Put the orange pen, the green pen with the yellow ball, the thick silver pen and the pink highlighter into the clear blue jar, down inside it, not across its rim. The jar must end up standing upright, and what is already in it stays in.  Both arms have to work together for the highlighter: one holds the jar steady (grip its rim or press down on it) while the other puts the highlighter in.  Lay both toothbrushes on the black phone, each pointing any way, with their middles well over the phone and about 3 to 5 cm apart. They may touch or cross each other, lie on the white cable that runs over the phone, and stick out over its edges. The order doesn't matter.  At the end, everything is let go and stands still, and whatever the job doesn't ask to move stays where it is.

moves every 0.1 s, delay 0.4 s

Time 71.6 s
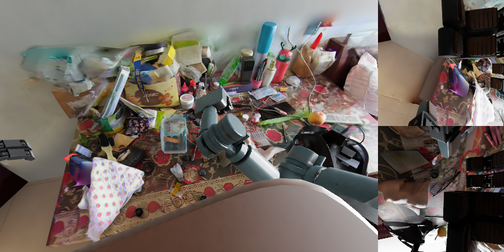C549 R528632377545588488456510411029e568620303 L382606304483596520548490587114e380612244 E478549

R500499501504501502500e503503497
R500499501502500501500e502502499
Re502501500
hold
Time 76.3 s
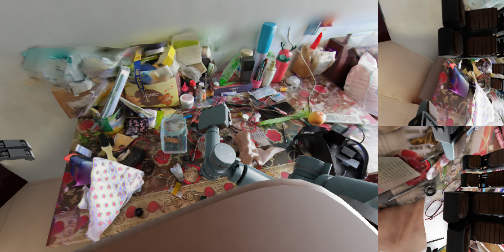C549 R529649380536593502455519413012e576626298 L382606304483596520548490587114e380612244 E478549

R500486500
R500487500
R500486500
R499486500
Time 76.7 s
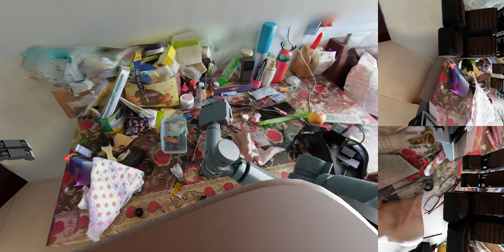C549 R529645380536593502455519413012e576625298 L382606304483596520548490587114e380612244 E478549

R499492501
R499498500
R500500500
hold
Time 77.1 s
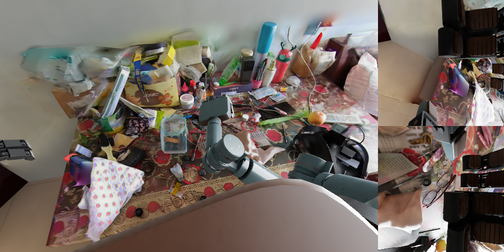C549 R529639380536593502455520413012e576625299 L382606304483596520548490587114e380612244 E478549

hold
R505503500498500502540
R509506501496499504540
R512508502496498505540
R512508501496498505540
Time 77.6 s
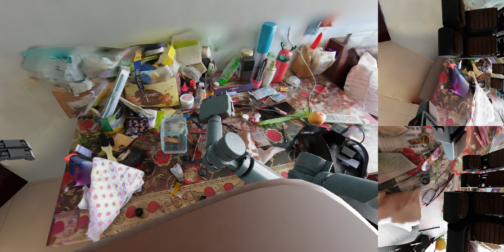C549 R529637381536593502455520413012e576625300 L382606304483596520548490587114e380612244 E478549

R513508501496499505540
R512507501496499505540
R512507501496499505540
R511507501496499505533
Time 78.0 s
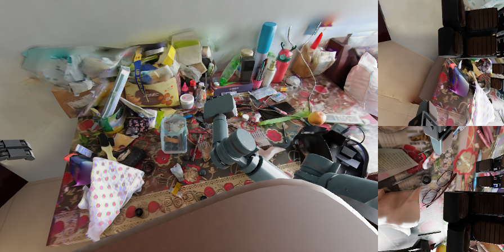C549 R532639381530595498456512411070e580626300 L382606304483596520548490587114e380612245 E478549

R512508502496498505518
R512508502496498505506
R508510501497499502500
R503513500
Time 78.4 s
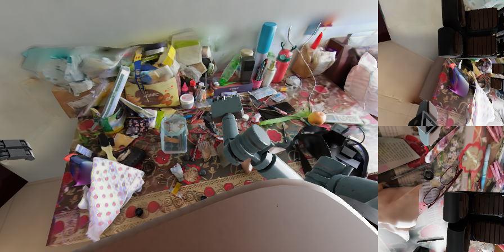C549 R537642381522597493457503410132e587627299 L382606304483596520548490587114e380612245 E478549

R501515500
R500515500
R500515500
R501511500
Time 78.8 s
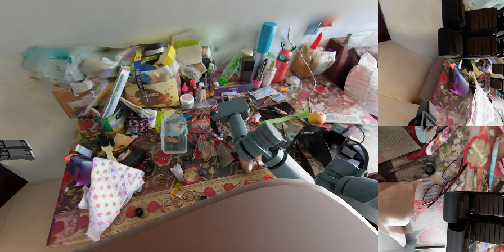C549 R540646381517598489459497409142e593627299 L382606304483596520548490587114e380612245 E478549

R501507500
R499503506
R497501511
R497500513
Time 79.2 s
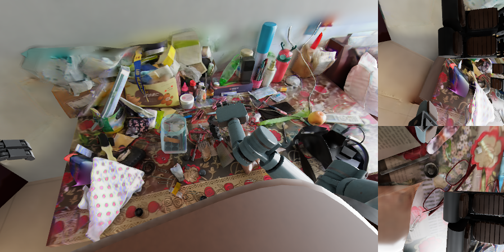C549 R540652381517598489460496409142e594628297 L382606304483596520548490587114e380612245 E478549

R498500514
R498500514
R497500514
R497500513
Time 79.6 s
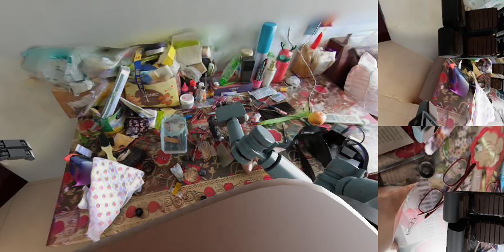C549 R540653384518598488459496409144e594627299 L382606304483596520548490587114e380612245 E478549

R497500513
R499496506
R501492499
R500489499
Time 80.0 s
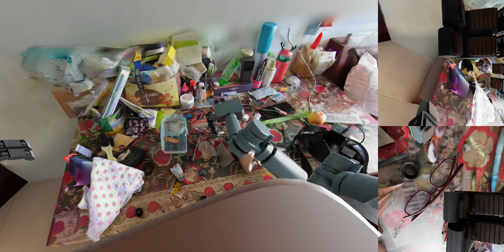C549 R539653390518598488459496409144e592626302 L382606304483596520548490587114e380612244 E478549

R500487500
R500486500
R500489500
R496492497503497499460
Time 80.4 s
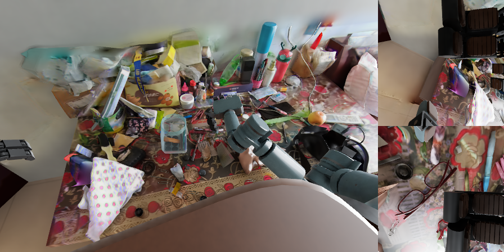C549 R538651392518598488460496409144e591625304 L382606304483596520548490587114e380612245 E478549

R493494493505495497460
R494496492504494496466
R494496493503495497473
R495497494503495497495
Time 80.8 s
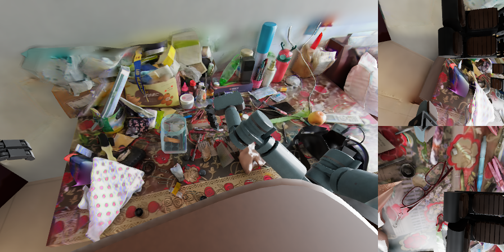C549 R538646392518598489460497408127e591624305 L382606304483596520548490587114e380612245 E478549

R495497494503495497500
R496498494503496498500
R496498495503497498500
R497498496502497498500
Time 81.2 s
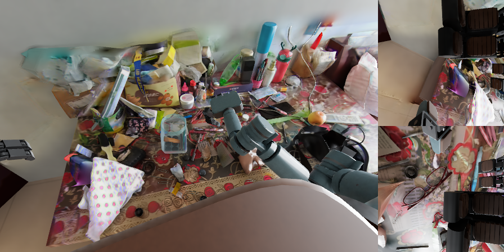C549 R535643389523597497468504405069e592625304 L382606304483596520548490587114e380612245 E478549

R497498496502497498500
R498498497502498498500
R498499497501498499500
R497499497501497499500
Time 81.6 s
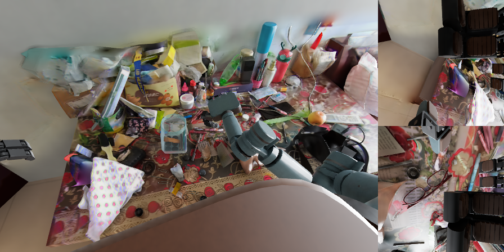C549 R533642386527596502474510404070e594626303 L382606304483596520548490587114e380612245 E478549

R498499498502498499500
R498499498502498499500
R498499497
R499499498501499499500
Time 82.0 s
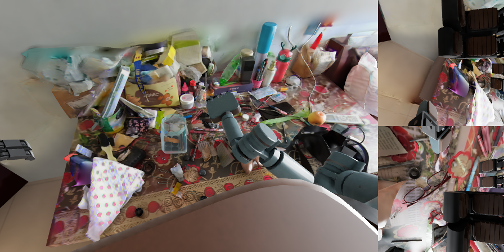C549 R532641385529595506477513403070e595626302 L382606304483596520548490587114e380612245 E478549

R499499499
R498500498501498499500
R498499498
hold
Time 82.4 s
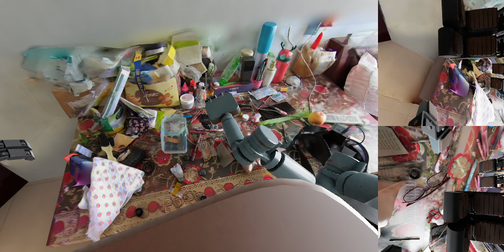C549 R531641384530595508480515403070e596626302 L382606304483596520548490587114e380612245 E478549

R499500499501499499500
R499500498
R499499498501498499500
R498499498
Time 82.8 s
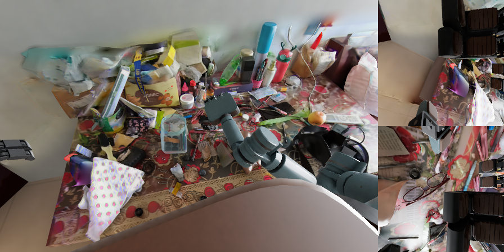C549 R531640383532594510482516403070e597626302 L382606304483596520548490587114e380612245 E478549

hold
R499499499501499499500
R499499499
hold
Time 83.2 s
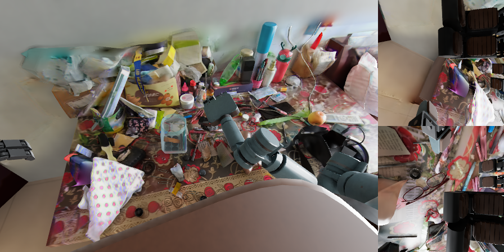C549 R530640383533594512485518403070e597626302 L382606304483596520548490587114e380612245 E478549

hold
hold
hold
R500506501500499500461
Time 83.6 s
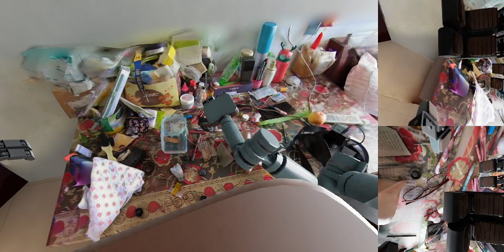C549 R530639382533593513486519403070e598626302 L382606304483596520548490587114e380612245 E478549

R501513502500498499461
R502515503500498498500
R501514503500498498500
R501511502
R501512502500498499500
R501513502500498498500
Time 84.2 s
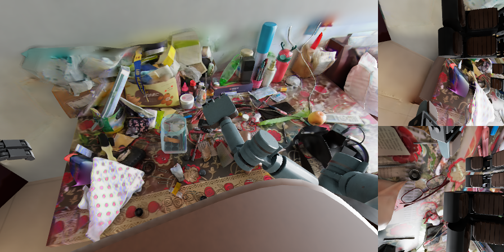C549 R529642383534593514488519403029e599626301 L382606304483596520548490587114e380612245 E478549

R502515503499498498500
R501514503499498498500
R502511502
R500511501
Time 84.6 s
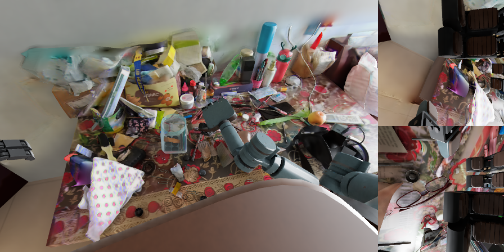C549 R530647384535592515491519402030e600626301 L382606304483596520548490587114e380612245 E478549

R500514500
R500511499
R500507499
R500505500
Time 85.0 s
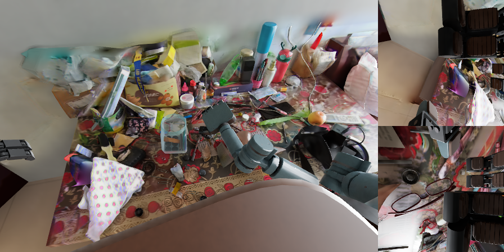C549 R530653385537592515494519402030e601626301 L382606304483596520548490587114e380612245 E478549

R500504500500500500496
R500503500
R500503500500500500493
R500504500500500500495
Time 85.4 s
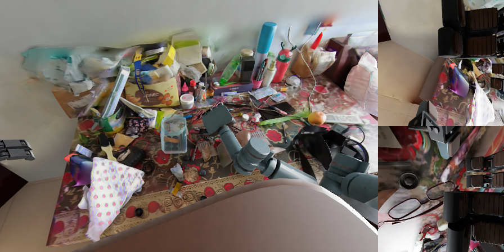C549 R530656385536592515494519402029e601627300 L382606304483596520548490587114e380612245 E478549

R500504502500500500492
R500503504500500500494
R501502502
R500501501
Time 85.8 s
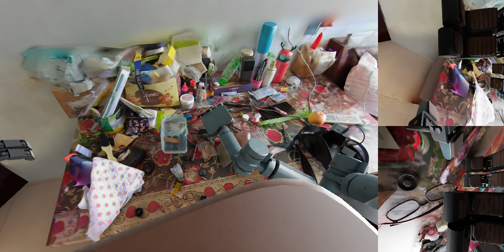C549 R530657385536592516494520402022e601627300 L382606304483596520548490587114e380612244 E478549

R500493501
R500488500
R500486500
R500487500
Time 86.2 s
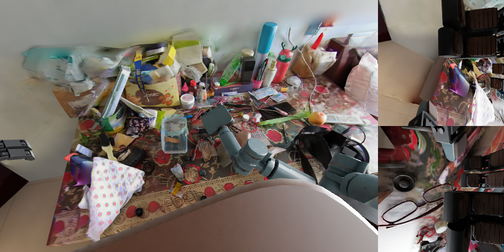C549 R530657386536592516494520402013e601627300 L382606304483596520548490587114e380612245 E478549

R500486501
R500486501
R500488500
R500494500
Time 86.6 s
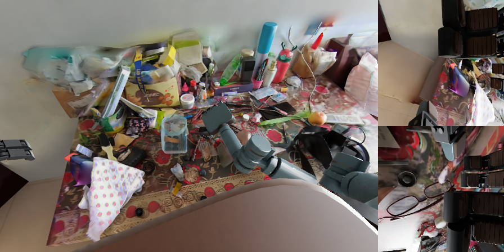C549 R530653385537592515494519402014e601626301 L382606304483596520548490587114e380612245 E478549

hold
hold
hold
R502498503e500500501
